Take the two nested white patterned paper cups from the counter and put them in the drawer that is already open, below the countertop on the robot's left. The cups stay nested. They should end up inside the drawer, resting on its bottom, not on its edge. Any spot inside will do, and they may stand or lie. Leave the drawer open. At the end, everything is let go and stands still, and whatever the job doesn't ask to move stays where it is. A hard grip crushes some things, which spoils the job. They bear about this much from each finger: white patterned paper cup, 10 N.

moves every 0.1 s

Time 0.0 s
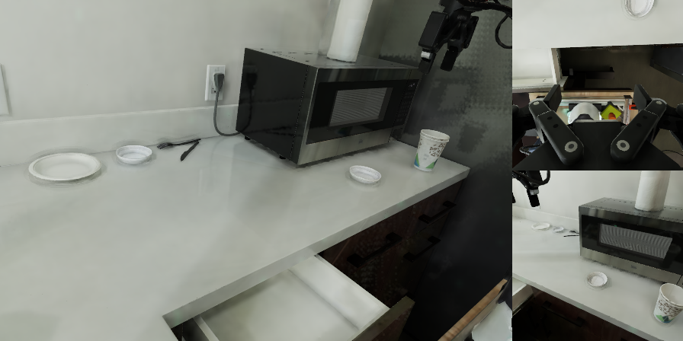C525 R592519425500600509578494562088e658470321

R506503510500504500460
R511506520500508499460
R518510533499512499460
R522512544500514499464
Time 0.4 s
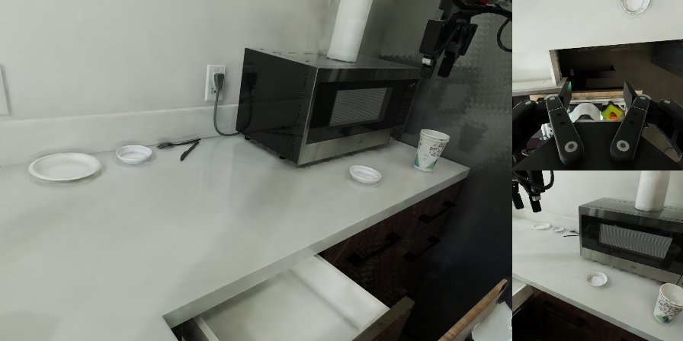C525 R594521429501600508582495557062e656469322

R524512549500515498474
R525511551500515498483
R524510552500516498492
R524509552500516498500
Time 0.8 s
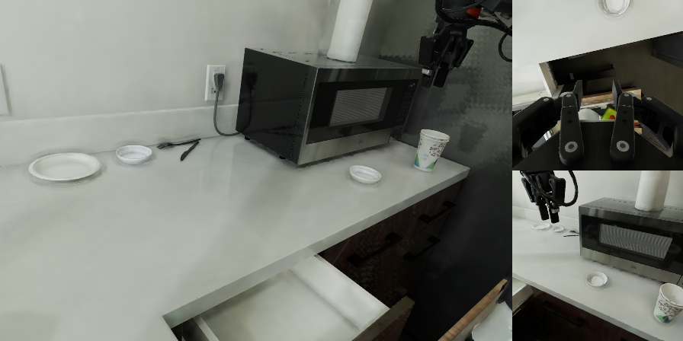C525 R601526441502600506589495546040e651465328

R524509553501516497500
R524509553501515497500
R524509552501515497500
R525509552500515497500
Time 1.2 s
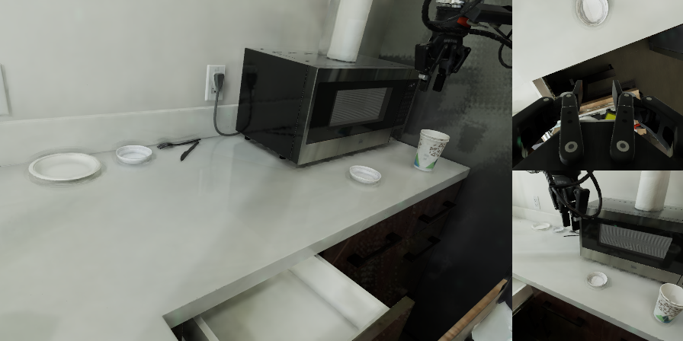C525 R607530452504600505594495534040e646462336

R526509552500516497500
R526510553500516497500
R526510553500515497500
R526511553501515497500
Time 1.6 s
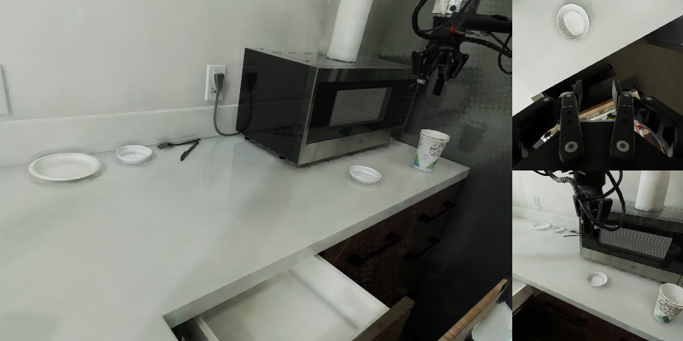C525 R614534466506600503598494519040e641459347

R526511553501515497500
R526512553501515497500
R526512553500516497500
R526512553500516497500
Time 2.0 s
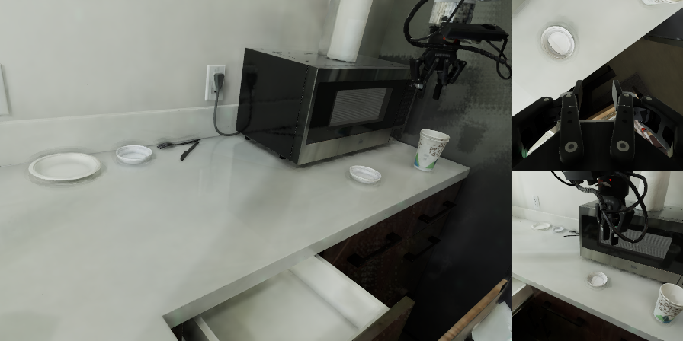C525 R621539478508600501600492505040e636459359

R525513553500516497500
R524514553500515498500
R524514552500515498500
R523515552500515499500
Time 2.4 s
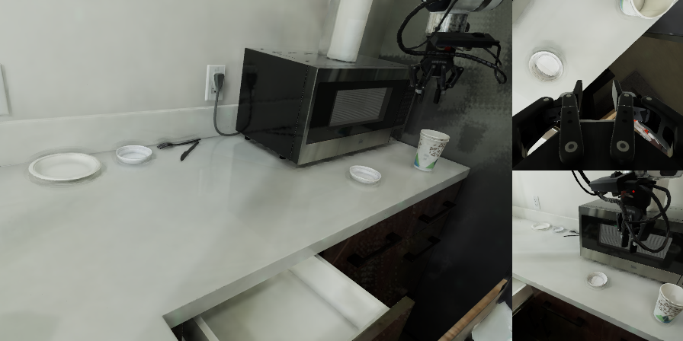C525 R629544490511599499599489492040e632460372

R522516552500516500500
R521516552501516500500
R521518552501516500500
R521519551501516500500
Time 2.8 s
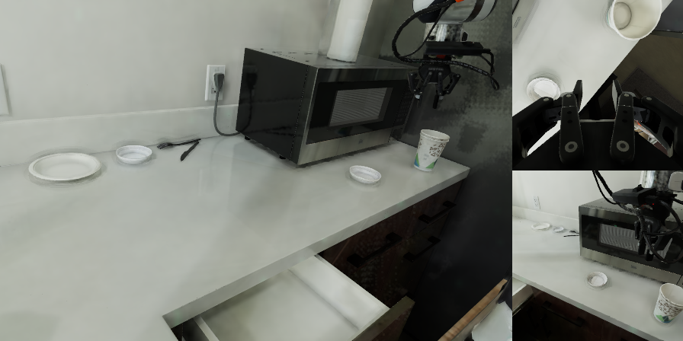C525 R635550502512599497597488478040e629464385

R521519551500516500500
R522521550500516499500
R522523548500516499500
R520522544500515499500
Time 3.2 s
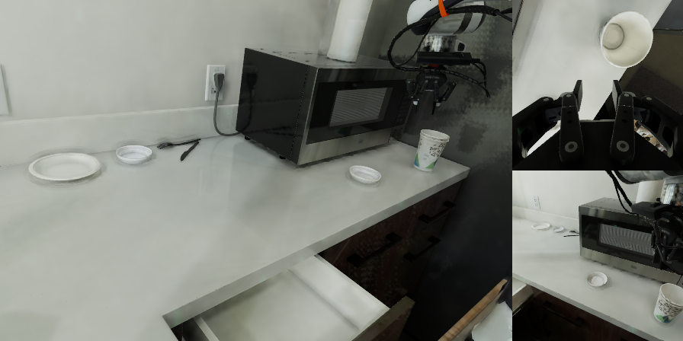C525 R641556513513599495593487466040e628470397

R514516534499512500500
R511515527499509500500
R508513520499508501500
R507512515499507501500
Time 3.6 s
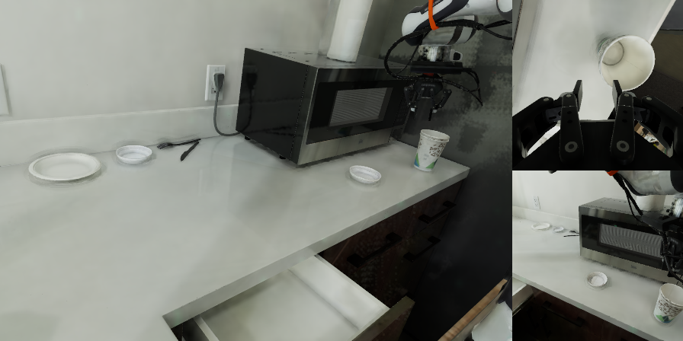C525 R645563521513599494589485457040e627477407

R506510512499506501500
R506508510499505501500
R504506509500505501500
R504505508500505501500
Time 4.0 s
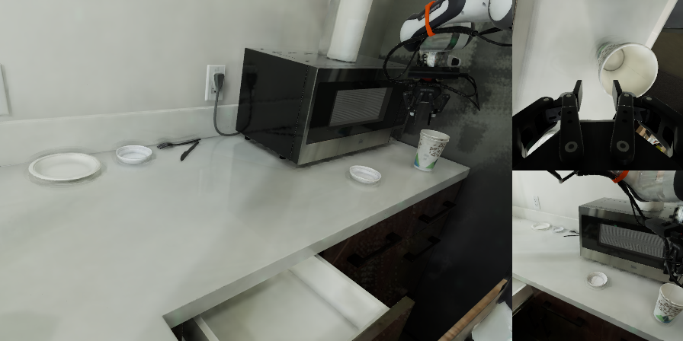C525 R646567523513599493588485455040e627479410

R503505508500504501500
R504505508500504501500
R504504508500504501500
R503502508501504501500
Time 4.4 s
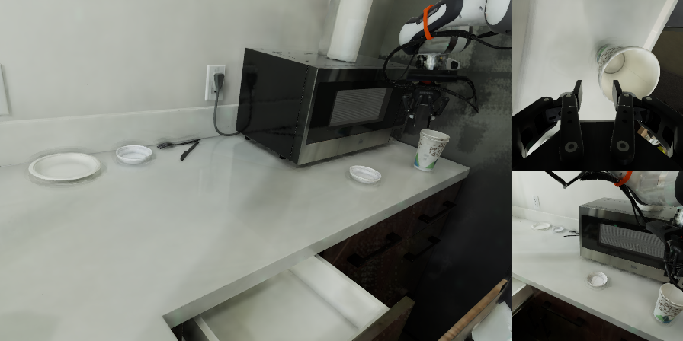C525 R647570524514599492587484453040e627481411

R502500507501503501500
R501498506501503502500
R500497505
R500497505
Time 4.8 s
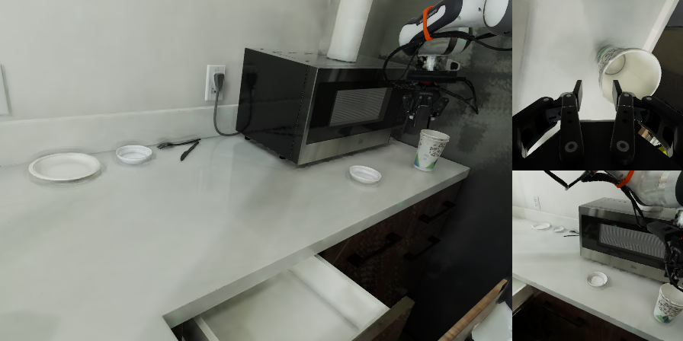C525 R648570525513599492586485452040e627482412

R501497505
R501497504
R501498502
hold
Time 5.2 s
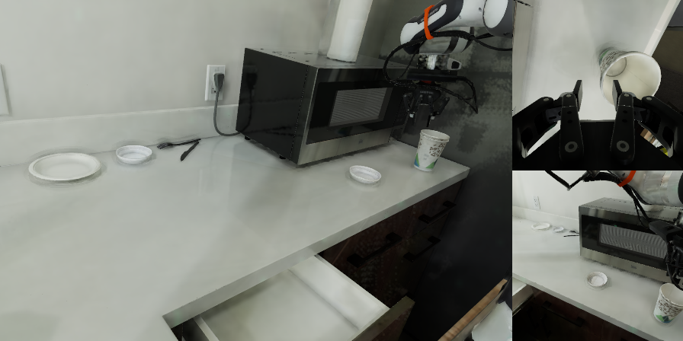C525 R648569526512599493586486450040e627482412

hold
R499500498
R499500498
R499500498
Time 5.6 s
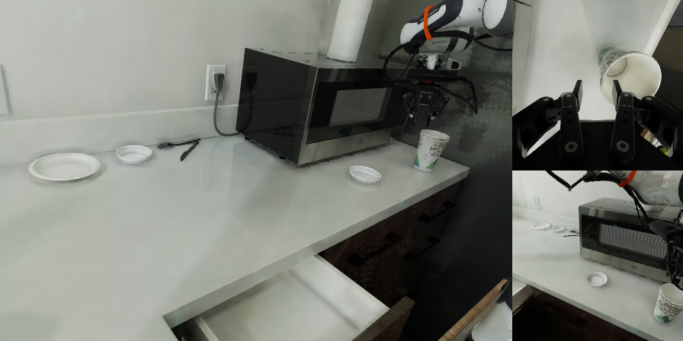C525 R648569526512599493586486450040e627482413

hold
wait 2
R502506497
R505512494
R507520492
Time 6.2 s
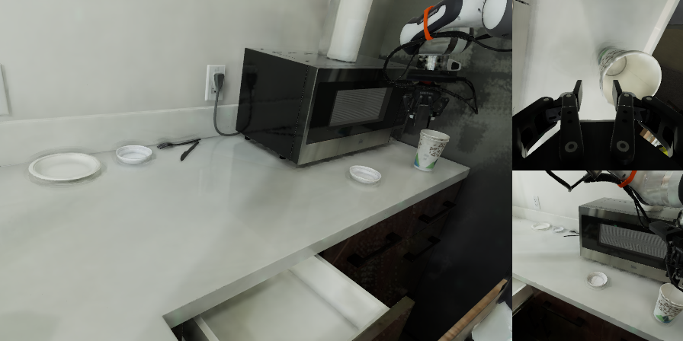C525 R648570525512599492586486450040e627482413

R509527491
R508527493
R507525496
R505518498503498500500
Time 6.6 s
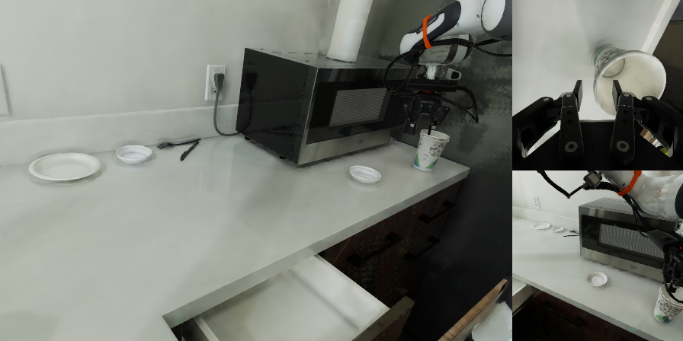C525 R650577523512599490585484450040e628483413

R503513499503498500500
R502507500503498500469
R502505501503498500469
R501503501503498500473
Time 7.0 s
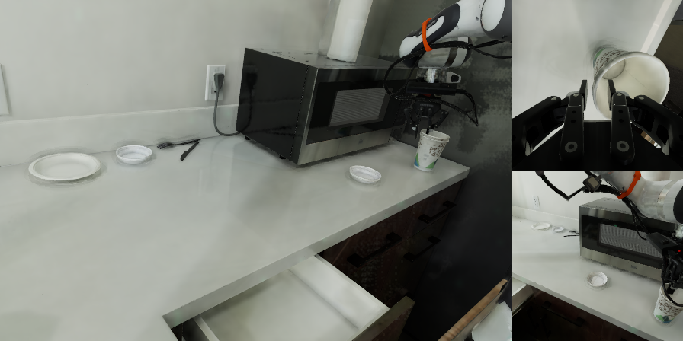C525 R650579523512599490585484450027e627483414

R501503501503498500482
R501503501503498500491
R501503501503498500500
R501503500
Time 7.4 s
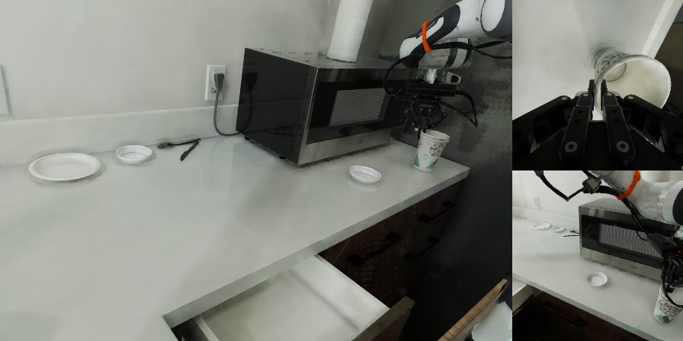C525 R650579523512599491585485450009e627483414

R501501498
R500499497
R499497497
R499496498
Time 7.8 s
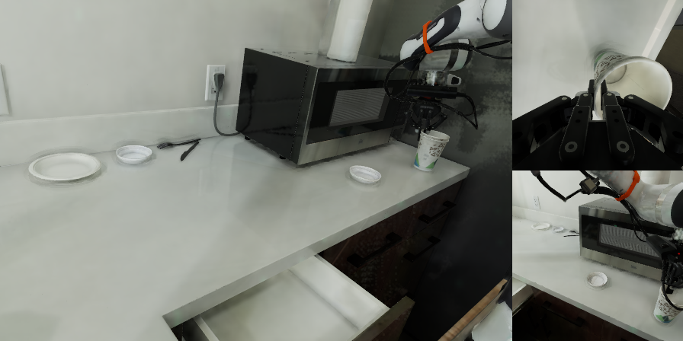C525 R651580523512599492586486451009e628482413

R499497498
R500499499497500496500
R502500498494500491500
R504501498492500487500
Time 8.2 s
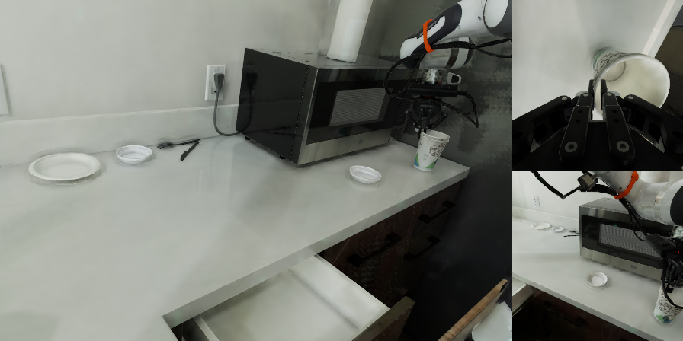C525 R650579522514599492586484452009e627482412

R506501497490501484500
R507498501491502485500
R508496503493503488500
R509491505495503491500
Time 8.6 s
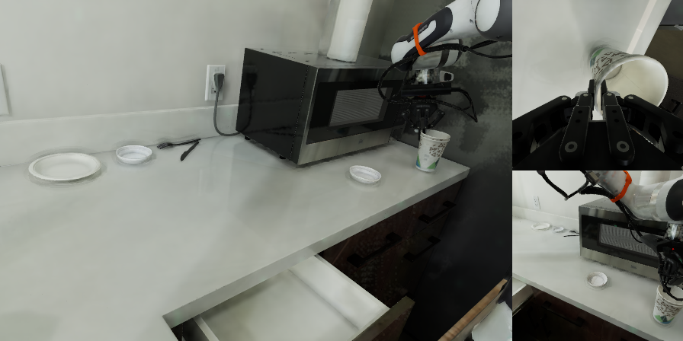C525 R650579521523596486585473455009e625483414

R510487505497503493500
R509482505498503495500
R508479504498503496500
R506483503498503496500
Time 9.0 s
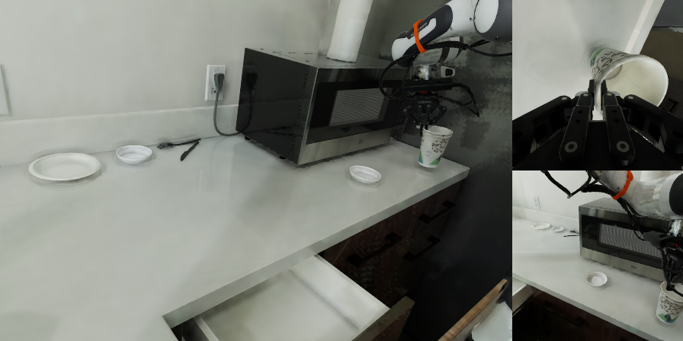C525 R651575522524596486584472454009e624484414

R505488501498503497500
R504493500497503497500
R504495499497502497500
R504496500497502497500
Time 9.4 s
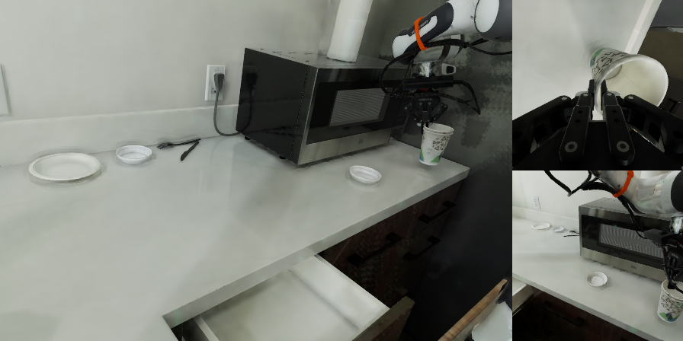C525 R651574522524596486584472454009e625484414

R504496500497502497500
R504497502498502497500
R504499503499502497500
R503502504499501497500
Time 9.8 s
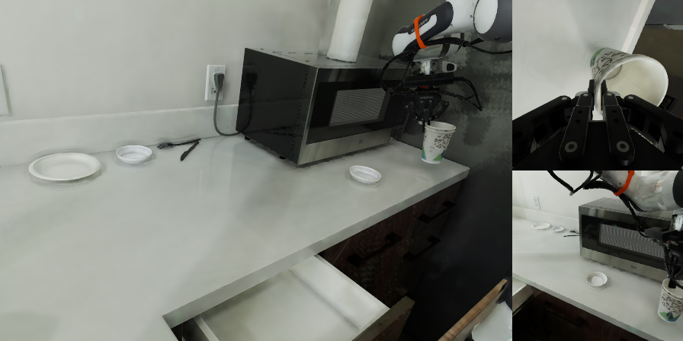C525 R652572521525595484583470453009e625484414

R502503503
R501503502
hold
hold
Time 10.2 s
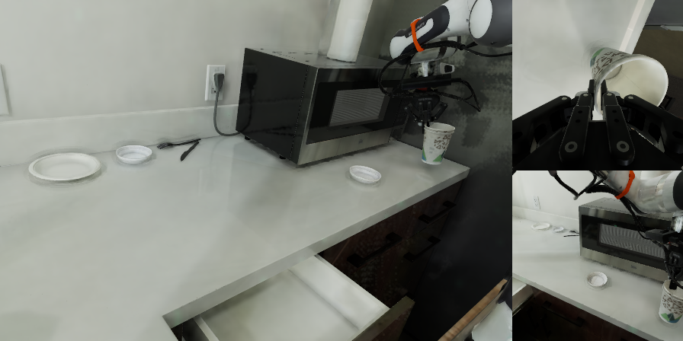C525 R652573522527595483582468453009e624486416

R500498499
R499498498
R499498498
R499499498
R499499498
R499499498
R499499498
R493499492500498501500
R487498486500496501500
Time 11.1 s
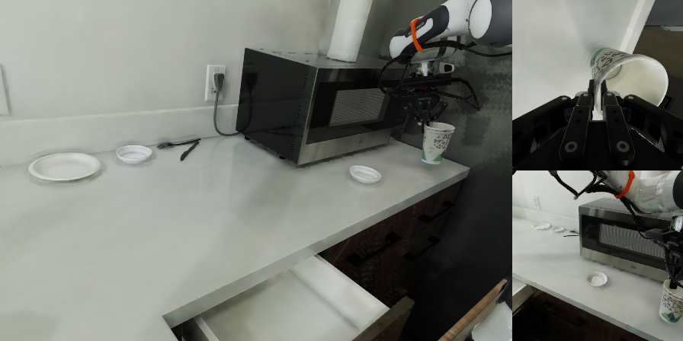C525 R652573522528595484582468453009e624485415

R478499475500493502500
R470499467501491502500
R473500470502492502500
R471501468502491503500
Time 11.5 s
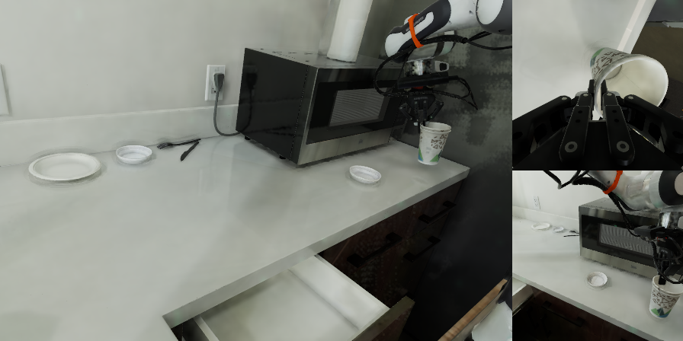C525 R645572515529594483585467459009e622480409

R470502466503491503500
R469503465503492503500
R466503463503491503500
R464502461503491503500
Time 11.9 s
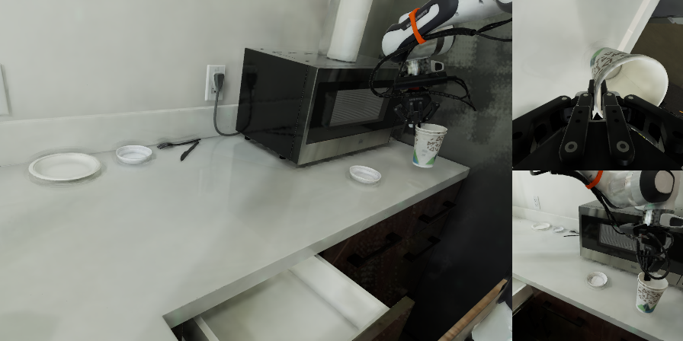C525 R638572507529595485588468465009e621474402

R465502463504492503500
R464501462504492503500
R464501462504492503500
R466501463504492503500
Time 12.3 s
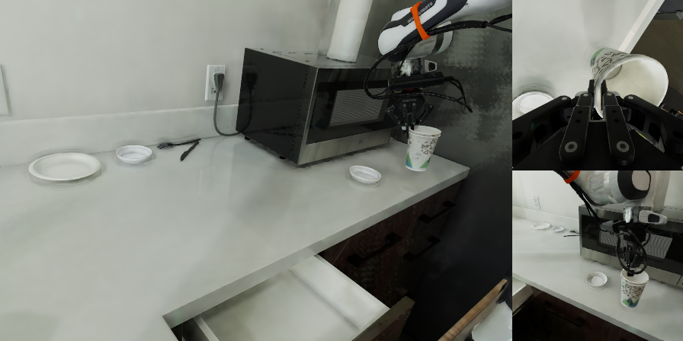C525 R626571496529595487591469473009e622468392

R466502463504492503500
R466502463504492503500
R467502465504492503500
R466501465504492503500
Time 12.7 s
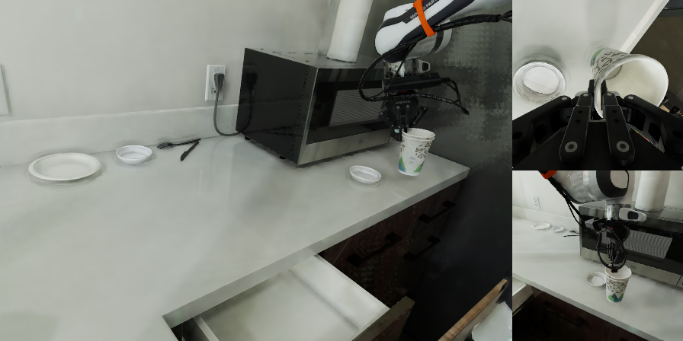C525 R617571485529595488593470480009e624464383

R466501465504491503500
R467500466504492503500
R466500465504492503500
R466500465505492503500
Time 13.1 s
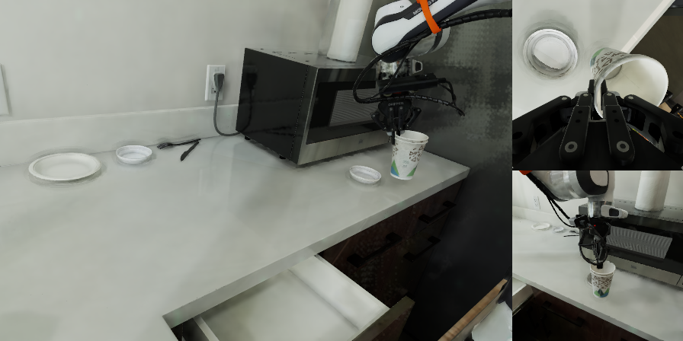C525 R608571476529595490595470487009e625462377

R467501467505492503500
R467501466504492503500
R467501465504492503500
R468501467504492503500
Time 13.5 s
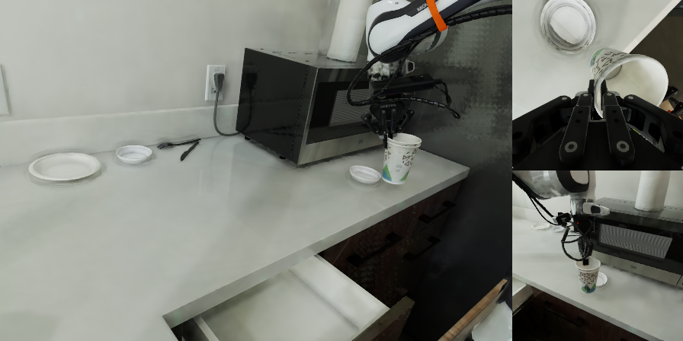C525 R599571465528596493596471494009e628460370

R468501467504492503500
R467501467504492503500
R468501468504493503500
R467501467504493504500
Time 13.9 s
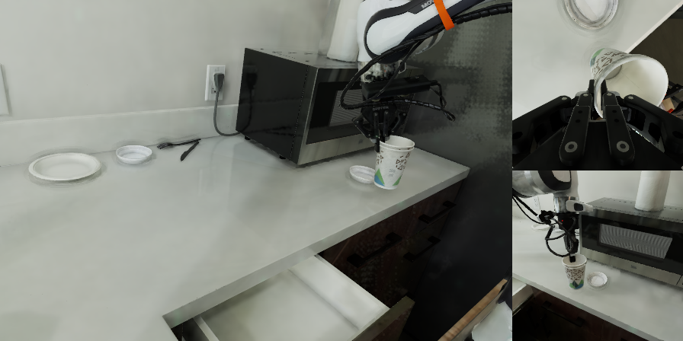C525 R589570454529596496596471503009e630459364

R466501466504492504500
R467501467503493505500
R466501465503493505500
R464501464502493505500
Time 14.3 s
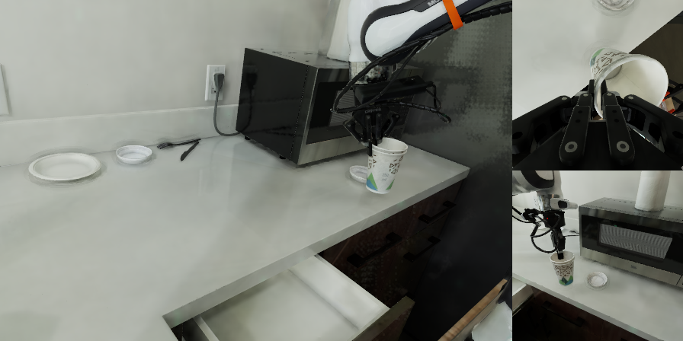C525 R581570444529596499595471510009e631459359

R464502464502494506500
R463502463501494506500
R463502462501494506500
R465502464501494506500
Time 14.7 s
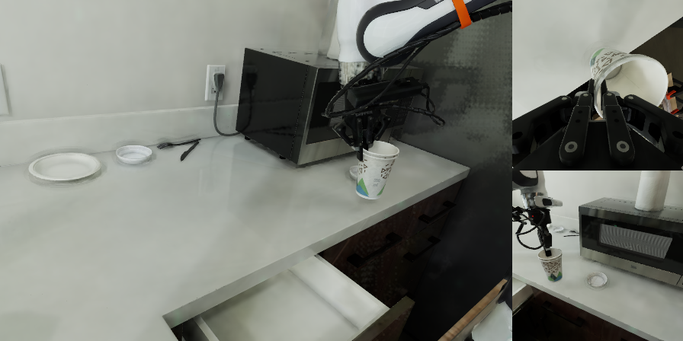C525 R573570435529596502594472517009e633458356

R464502462501494506500
R464502461500494506500
R465502463500494506500
R465503462500494506500
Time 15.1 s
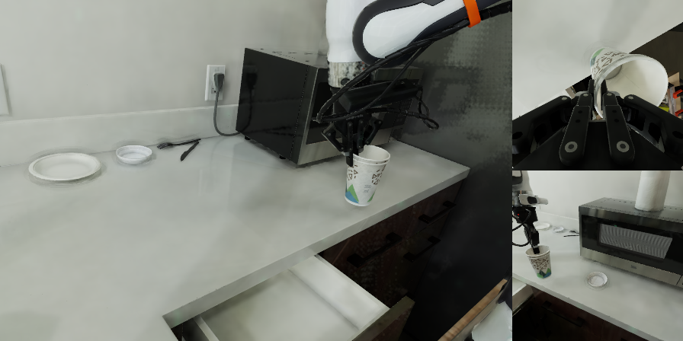C525 R564570424527596504593473524009e633458353

R465503461500494505500
R467503462500494505500
R466502461500494505500
R466502460499494506500
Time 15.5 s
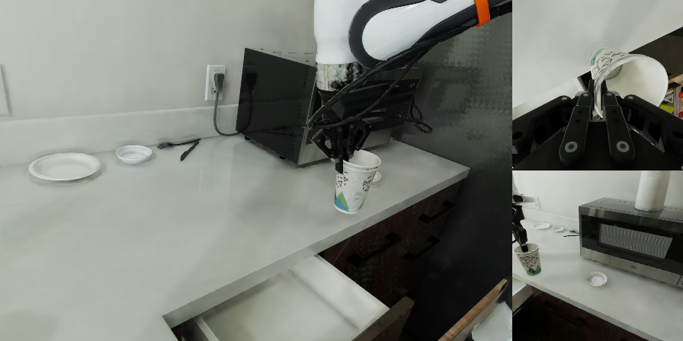C525 R556570414526596506591473531009e633459352

R467502461499494506500
R467502460499494506500
R466502460499494505500
R467502461499494505500
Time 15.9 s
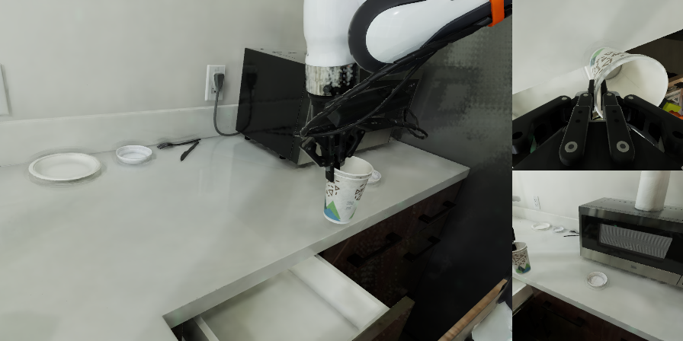C525 R548570401524597509588474539009e633459350

R466501460499494505500
R464501459499494505500
R465502460498495505500
R465503458498495505500
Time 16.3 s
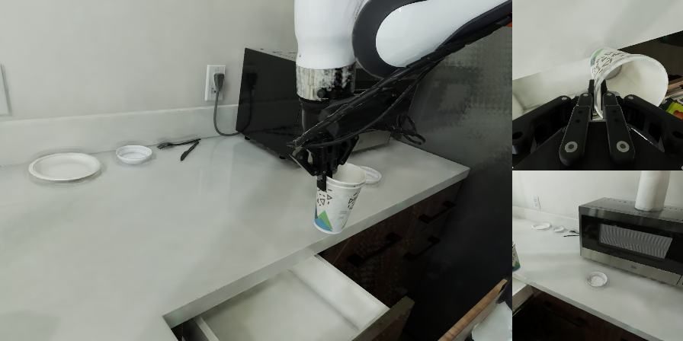C525 R541569389522597511586475545009e633459349

R465504456498496505500
R467505457497496504500
R473506453497498504500
R478507451497500504500
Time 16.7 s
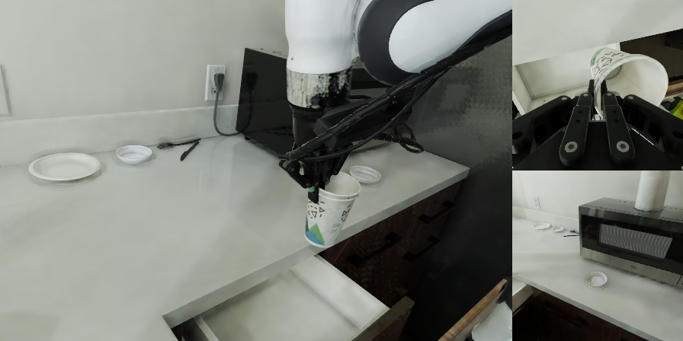C525 R536570377521597513583476549009e632459349

R483507454497501503500
R489516457497501503500
R494526461497502503500
R497531467497502503500
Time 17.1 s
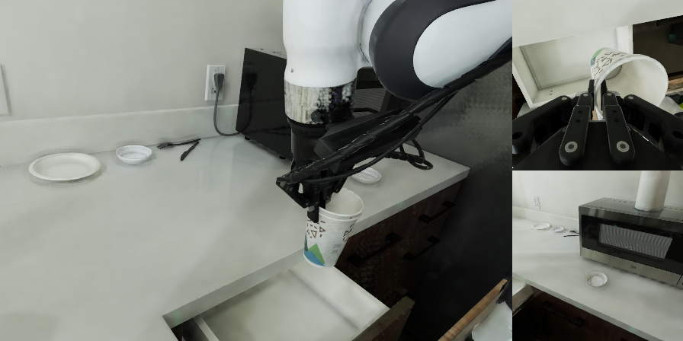C525 R535573366520597513583476550009e631459348

R497541476497502503500
R496548484497502503500
R494549489497502503500
R493552493497502503500
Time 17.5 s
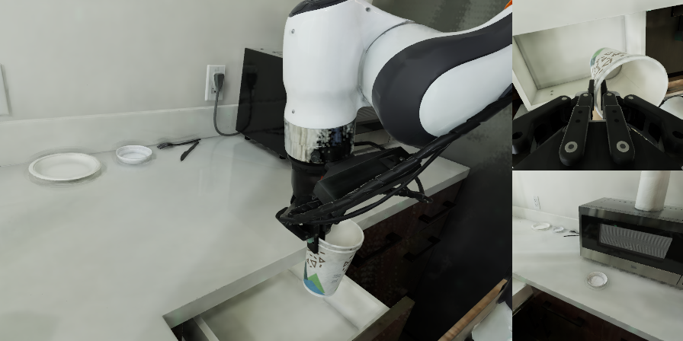C525 R536584362520597512584477549009e626459349

R492553496498501503500
R492550498
R492550499
R492548499
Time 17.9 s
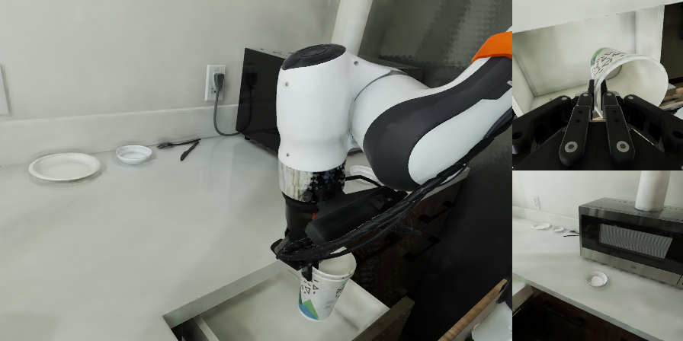C525 R536596361520597511584477550009e619460353

R492543499
R492538499498501502500
R492532498498501503500
R492526498498501503500
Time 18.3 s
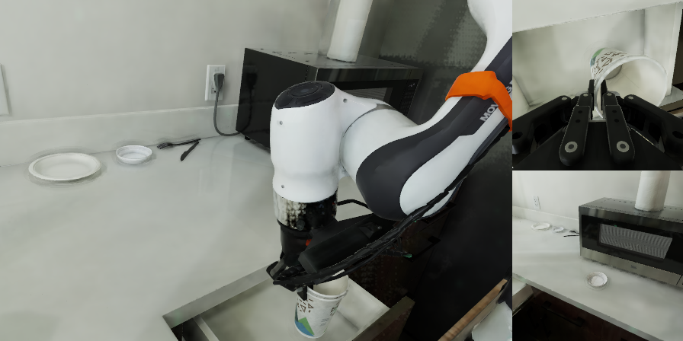C525 R536607361521597511583477550009e610462357

R492521499499501503500
R492518499499501503500
R492516499499501503500
R491515500498502503500
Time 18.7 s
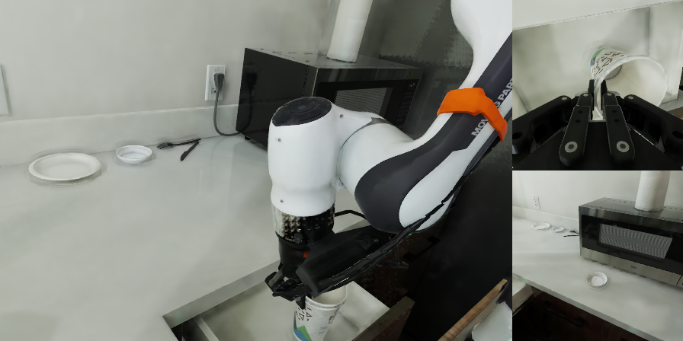C525 R537611361521597512583476550009e606463359

R491514500498502503500
R491513500498502504500
R491512500499501504500
R491509500499501503500
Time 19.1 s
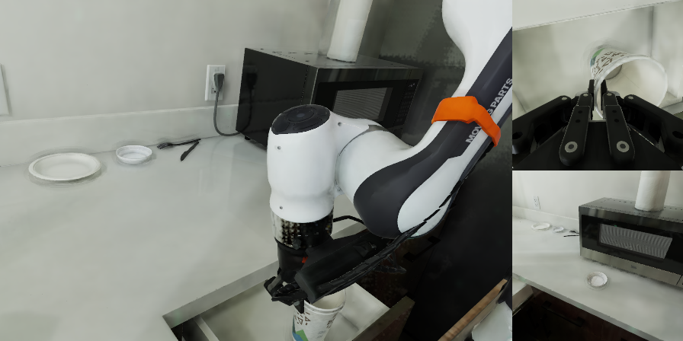C525 R537614361521597512584476550009e604464360

R492507500499501503500
R491506500498501503500
R491505500498501503500
R490504500498501503500
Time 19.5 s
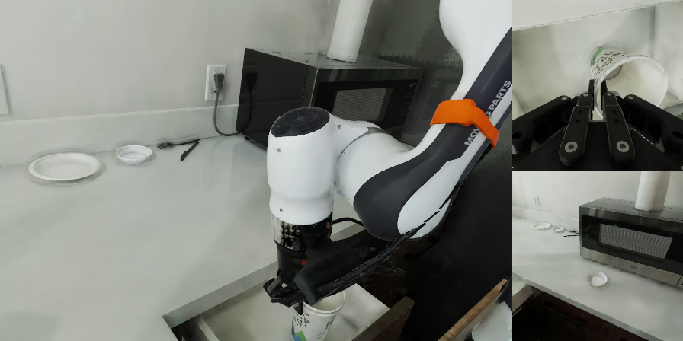C525 R536615361520597511584477550009e603464361

R492504500498501503500
R495503500
R497502499
hold
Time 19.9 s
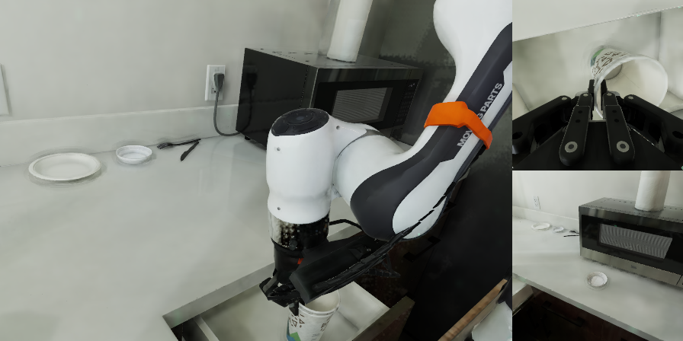C525 R534616361518598509585480549009e602465362

hold
hold
hold
hold
hold
